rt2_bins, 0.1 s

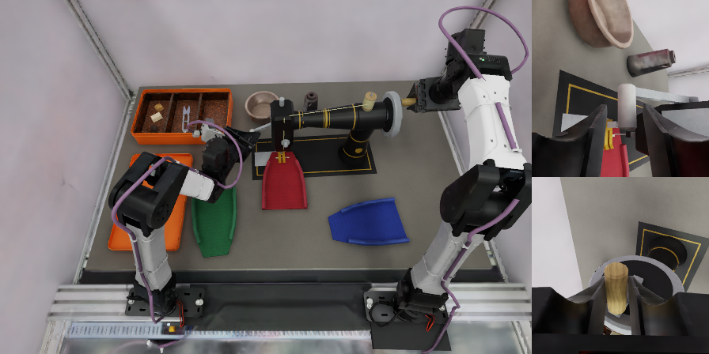R 475 -341 233, 49 -11 -86, -87 -5 -49, 22. L 469 93 90, 93 -31 -21, 4 -48 88, 37. Camera -100 10 858, 49 4 -87, 2 -100 -4

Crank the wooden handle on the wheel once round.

0 126 129 133 128 128 128 135 128 128 129 129 127 128 151
